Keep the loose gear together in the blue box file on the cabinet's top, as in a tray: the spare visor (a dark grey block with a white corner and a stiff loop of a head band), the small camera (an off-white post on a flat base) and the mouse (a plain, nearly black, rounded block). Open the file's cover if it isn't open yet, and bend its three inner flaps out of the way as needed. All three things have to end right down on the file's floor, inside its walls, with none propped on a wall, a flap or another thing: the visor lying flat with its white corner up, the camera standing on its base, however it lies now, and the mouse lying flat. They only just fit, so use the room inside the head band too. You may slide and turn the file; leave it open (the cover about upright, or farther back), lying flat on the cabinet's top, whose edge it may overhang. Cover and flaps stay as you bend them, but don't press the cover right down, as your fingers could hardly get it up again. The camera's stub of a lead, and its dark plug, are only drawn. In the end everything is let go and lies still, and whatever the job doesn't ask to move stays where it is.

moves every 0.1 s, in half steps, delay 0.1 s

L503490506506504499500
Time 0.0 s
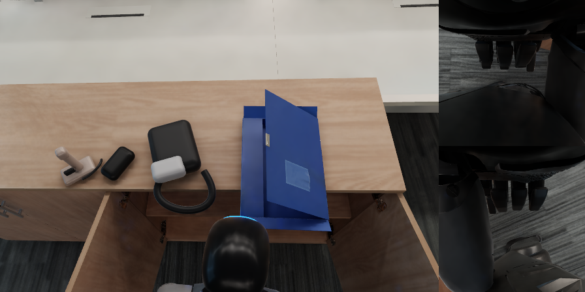C562 R551816232450572548425437517111e540717214 L454813249563571533424565504094e452717223

L504480512510506497500
L514448528526516495500
L522422543537524493500
L532386560551532491500
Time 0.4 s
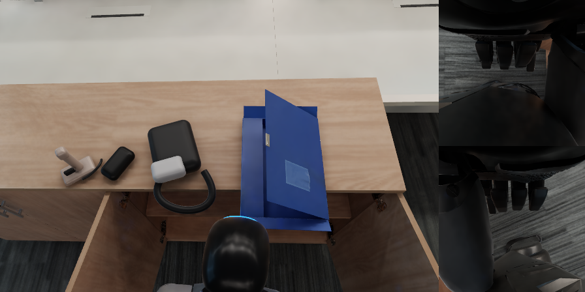C562 R551816232450572548425437517111e540717214 L455806251566566536426566515094e451713220

L542362571559536492500
L550346574562538494500
L556340575564538494500
L560336571564536496500
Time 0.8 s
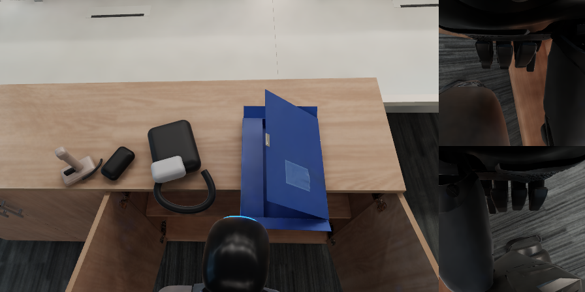C562 R551816232450572548425437517111e540717214 L462782260576551541435558549094e449702212

L561334567562534496500
L560334561562532498500
L560334561563532500500
L560332557565530501500
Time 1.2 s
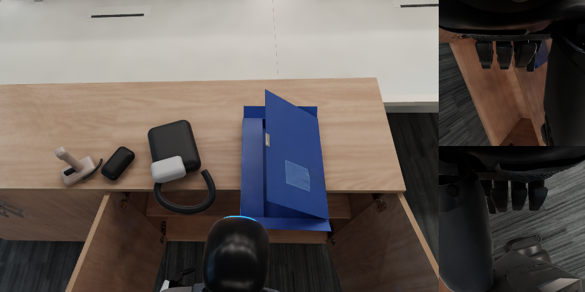C562 R551816232450572548425437517111e540717214 L471756269584535540448537577094e448693208

L561330552567530501500
L563330550569530501500
L567330546571530501500
L566334542573528502500
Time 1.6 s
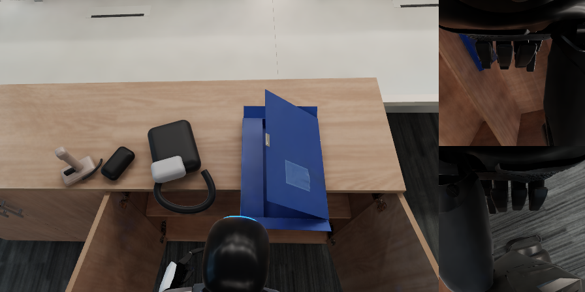C562 R551816232450572548425437517111e540717214 L481729277591522536462504593094e448690207

L566338538575526502500
L561348534573520500500
L559354531570518499500
L555366533564514496500
